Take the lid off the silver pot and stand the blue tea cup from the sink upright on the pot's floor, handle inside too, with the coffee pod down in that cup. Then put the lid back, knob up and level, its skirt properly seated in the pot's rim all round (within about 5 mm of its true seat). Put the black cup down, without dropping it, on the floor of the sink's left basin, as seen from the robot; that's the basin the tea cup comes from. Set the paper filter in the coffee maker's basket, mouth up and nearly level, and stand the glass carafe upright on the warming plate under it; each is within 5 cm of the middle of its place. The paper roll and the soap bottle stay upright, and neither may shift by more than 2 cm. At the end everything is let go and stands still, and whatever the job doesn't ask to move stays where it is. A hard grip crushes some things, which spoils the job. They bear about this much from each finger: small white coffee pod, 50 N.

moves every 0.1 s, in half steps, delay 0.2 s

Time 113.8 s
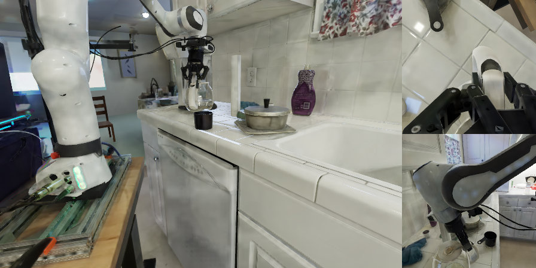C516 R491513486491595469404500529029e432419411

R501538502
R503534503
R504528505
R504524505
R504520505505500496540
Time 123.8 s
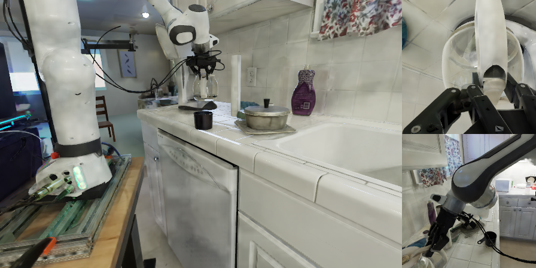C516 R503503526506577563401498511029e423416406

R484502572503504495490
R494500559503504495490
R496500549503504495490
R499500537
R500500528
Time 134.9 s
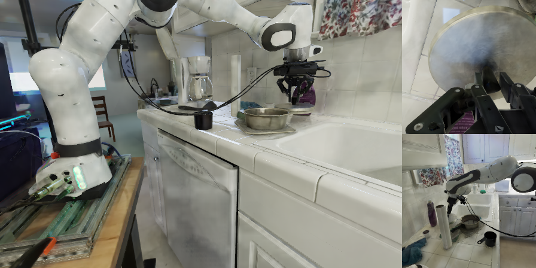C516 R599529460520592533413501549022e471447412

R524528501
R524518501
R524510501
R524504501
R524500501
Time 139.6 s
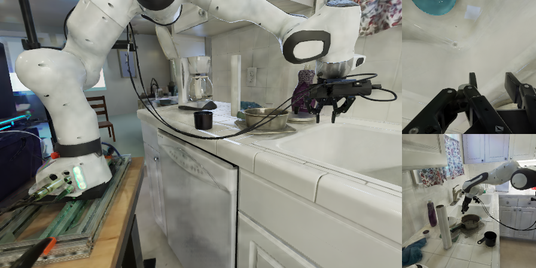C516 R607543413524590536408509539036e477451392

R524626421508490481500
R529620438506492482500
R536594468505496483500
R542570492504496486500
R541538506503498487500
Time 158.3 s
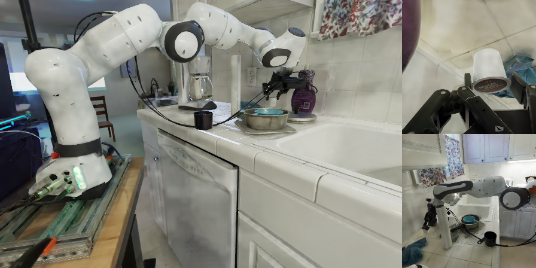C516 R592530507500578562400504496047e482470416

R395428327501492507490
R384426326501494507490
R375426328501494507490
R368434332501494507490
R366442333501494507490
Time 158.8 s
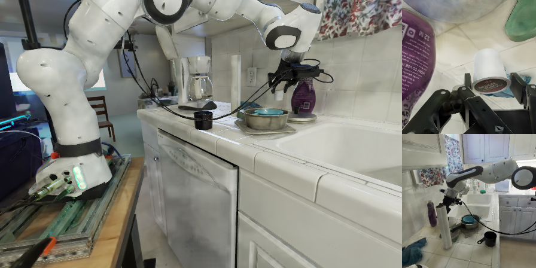C516 R588519478500579562400504495047e475449401

R366462336501496507490
R369478336501496507490
R377500355502496506490
R386514376
R404526421
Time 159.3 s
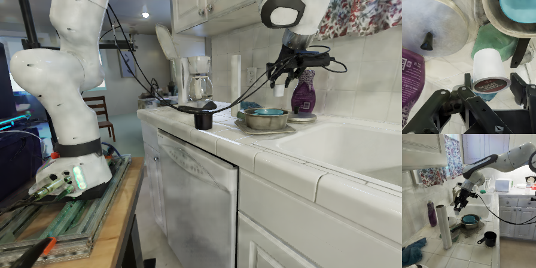C516 R576512445498579561400502495047e462432389

R421530456
R436516488
R448502503
R458490506
R464484506
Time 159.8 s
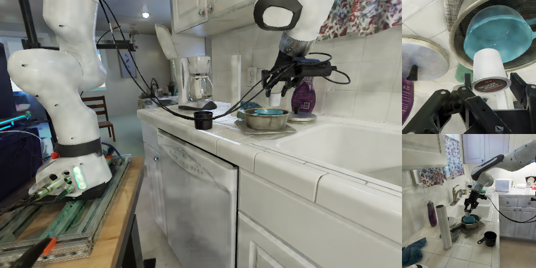C516 R567519430496580561400500494047e456428385

R467484504
R472490500
R480498498
R489504499
R498506501
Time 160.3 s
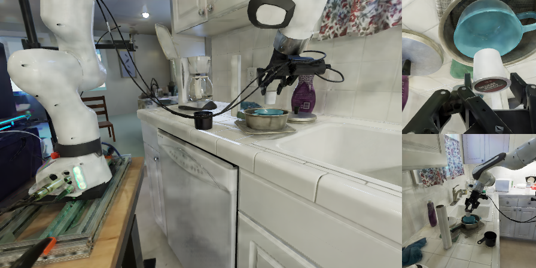C516 R563517431496579562400501493047e452425386

R503506503
R507504502
R508502504
R510502502
R508502501
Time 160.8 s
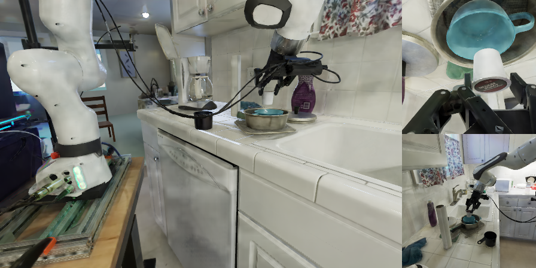C516 R561517431496578562400500493047e451424386

R508502501
R508502501
R508500501
R508500501
R508498501
R506498501
R504500502
R503500500
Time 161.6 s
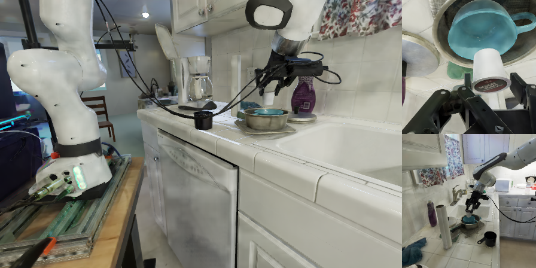C516 R562517431496578562400500493047e452425385

hold
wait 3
R500524497
R502548496
R502572496
R500586497
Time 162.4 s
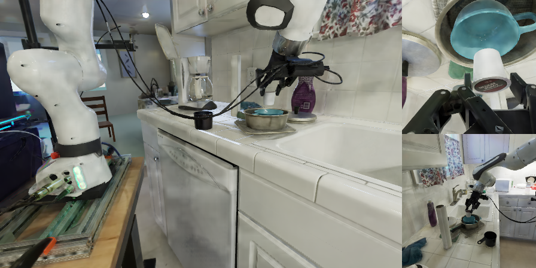C516 R563518431496578562400500493047e453426385

R497582500
R494572502
R491552502
R490536503
R490520503
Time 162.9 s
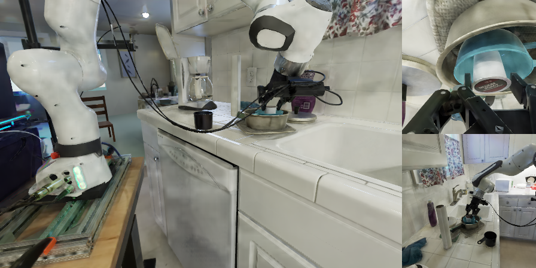C516 R564532430495578562400500493047e458430384

R490510503
R488504504
R487502503
R487502503
R488502502
R489500499
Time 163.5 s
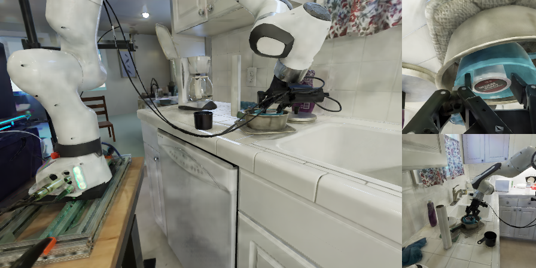C516 R564535431496578562400500493047e460431384

R492496499
R492496499
R495496497
R497498497
hold
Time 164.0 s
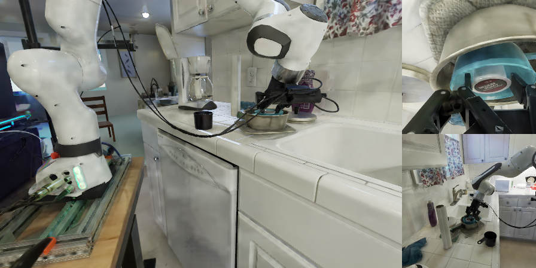C516 R563536431496578562400500493047e459430384

hold
hold
hold
hold
hold
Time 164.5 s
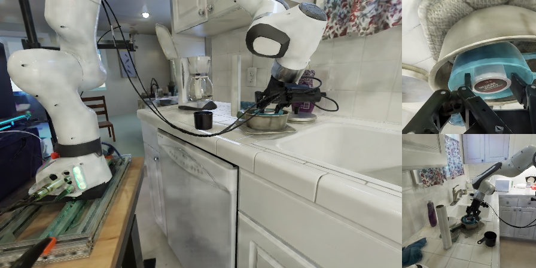C516 R563535431496578562400500493047e458430385

R503500500500502500514
R503500500500502500509
R503500500500500500509
hold
R500480500
R500460500
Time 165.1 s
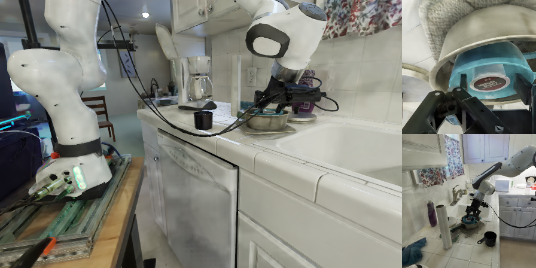C516 R563535431496578562400500493057e458429385

R500432500
R500410500
R509404511498506504495
R521408516495512507495
R549418538486524509491
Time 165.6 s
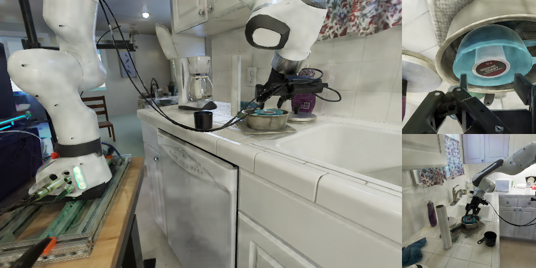C516 R564528431499579562400503494056e456428385

R571428553480532511494
R600446569476542512500
R623462578473550511500
R641496584473556511500
R650526587473560511500
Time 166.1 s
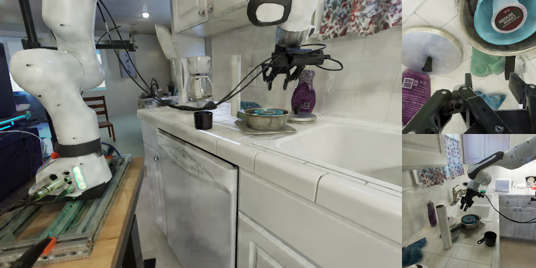C516 R573512440507584555401501511046e454427390

R642554576478558510500
R631568566479552509500
R605570543485540507500
R583564526490528503500
R559544506494518502500
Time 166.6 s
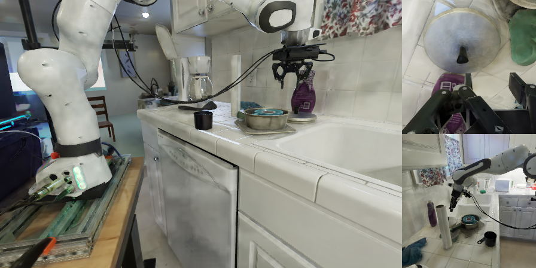C516 R592516456517591538409500541046e466437400

R543524493496512501500
R532508489496510501500
R528500490496508501500
R522500492496506501500
R518504493496506501500
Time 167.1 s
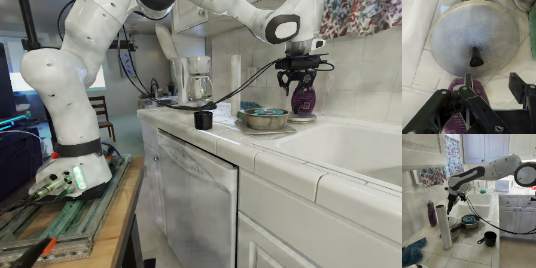C516 R598522458519592535412500548046e472445404

R512508496497504503500
R509506498
hold
hold
R496494501
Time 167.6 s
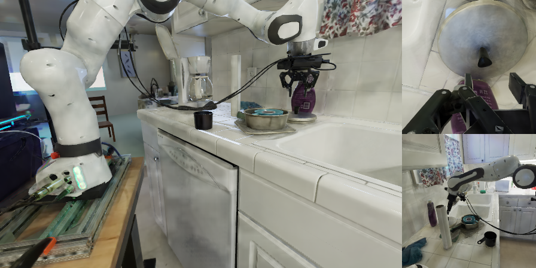C516 R601523457520592533414501550046e473447404

R496496501
R496498501
R494498499
R494500499
R494500499
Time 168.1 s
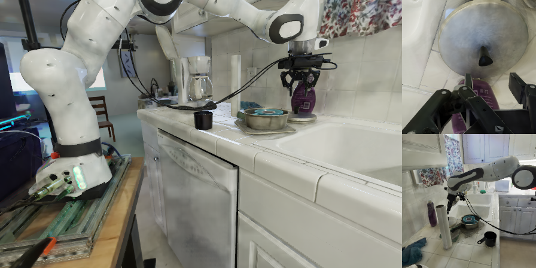C516 R601523458519593533414500550046e474448405

R496500498
R496500498
R496500498
R500524500
R504550505
R506572508
R510586510
R515578509
R516564507501500494500
R515538506499500493500
R514518504501500492500
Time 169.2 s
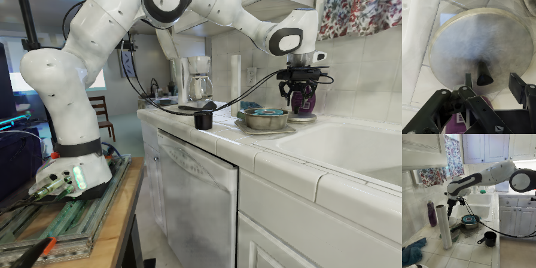C516 R600534459516593533414497550046e476451405

R514506504501498492500
R513502503501498492500
R511502501499498493460
R511504501499498493460
R508504501501498494460
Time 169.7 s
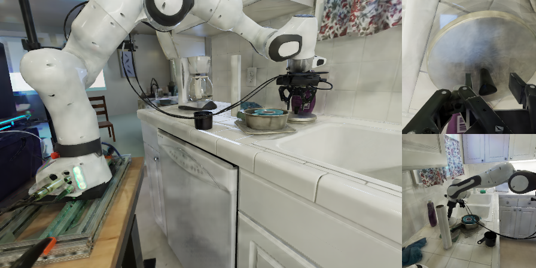C516 R601537459517593533414498551044e477453406

R504506502499498496466
R501506502500498497475
R500506500500500500478
R500506500500500500478
R500506500500500500478
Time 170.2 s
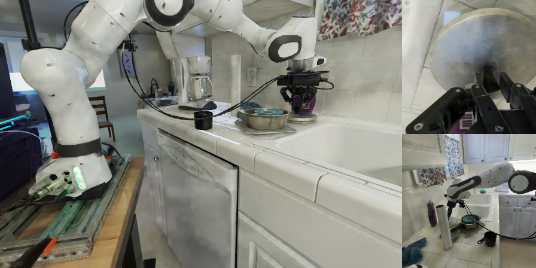C516 R602537459519593533414500550022e477453406

R500506500
R500506500
R498504501
R497504500
R497504500
R497504500
R497504500
R497486500
R497466500
R495440497
R491412492
R469378474
R446354456
R412350430499500506490
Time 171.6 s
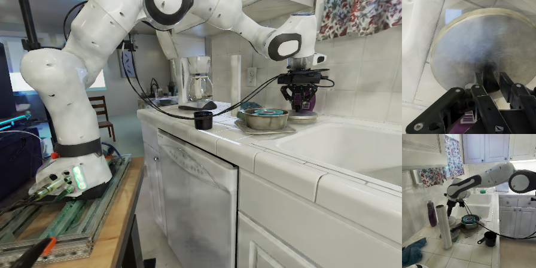C516 R603534460521592533414502550022e476451405

R383354410499498508490
R356384403499498508490
R339412404502500509490
R325452405502500509490
R316480407502500506490
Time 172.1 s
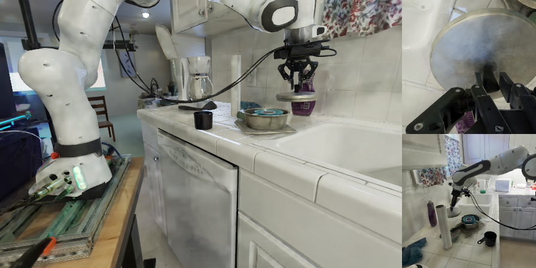C516 R593513448522592532414503550022e464435400

R332506415
R351520425
R390528448
R424530467
R456512484
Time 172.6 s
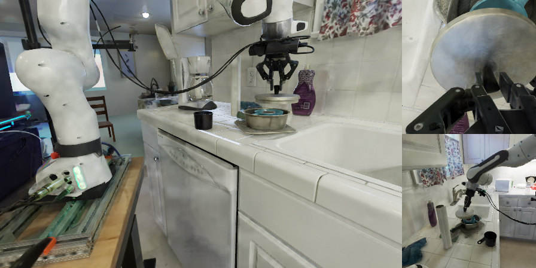C516 R568514433519593532413500550022e444421394

R477494493
R489478499
R496470501
R496468501
R497468503
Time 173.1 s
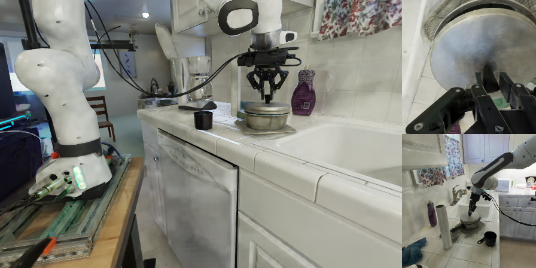C516 R561521429518593531413500550022e439418393

R496472501
R494482499
R493492501
R491500502
R494504502
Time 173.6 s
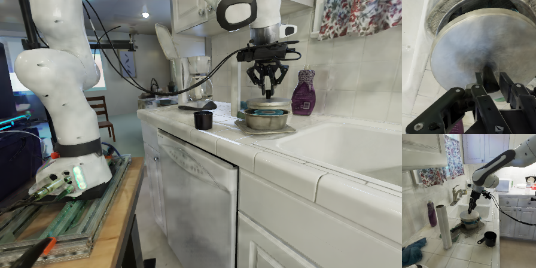C516 R561517429521592533414502551022e437418393

R497504503
hold
hold
hold
R504500502
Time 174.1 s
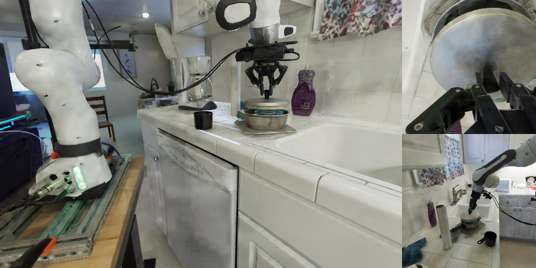C516 R560517429520592533414500550022e436417393

R504500502
R504500502
R504500502
R506500501
R506500501
R504504502
R505508503
R505514503
R505520503
R507524502
R506528501
R507528499
R510528500
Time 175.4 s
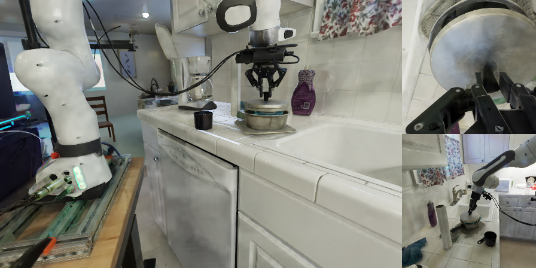C516 R560519430518593533413499550021e437418393

R510526500
R512524498
R512520498
R509518498498502494490
R509514498498502494490
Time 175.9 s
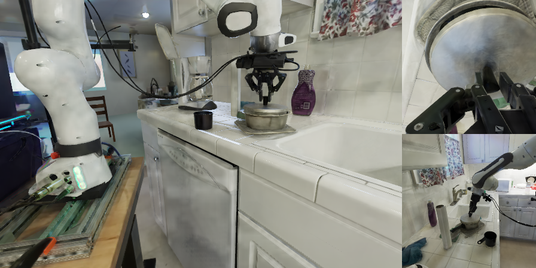C516 R559523430517593534413498549021e439419393

R509512498498502494490
R509510498498504494490
R509508498498504494490
R509508498498504494490
R507508499498504494490
R504508499
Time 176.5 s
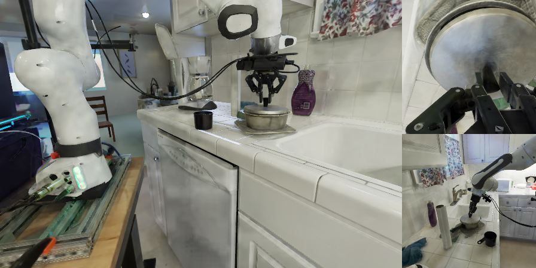C516 R560524430517593534413498549021e440419393

R499506498
R497504500
hold
hold
hold
